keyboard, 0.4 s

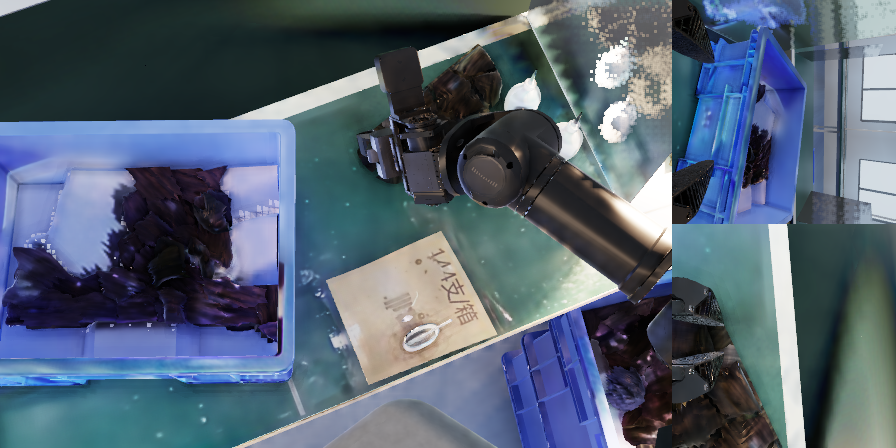R 66 1079 507, -16 82 54, 96 0 29, 26. L -260 911 29, -24 29 93, 96 -3 26, 92. Camera 1101, 0 95 32, 100 0 0

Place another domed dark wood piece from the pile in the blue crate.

R> d26 s33 x1
